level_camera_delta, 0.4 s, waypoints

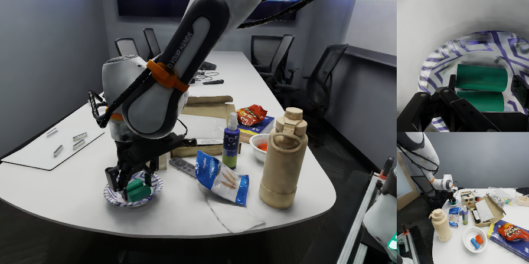R -154 418 500, 1 100 1, -68 1 -73, 70. Camera 448, 1 43 90, 100 -2 0

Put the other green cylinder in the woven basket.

R521414496500500500501
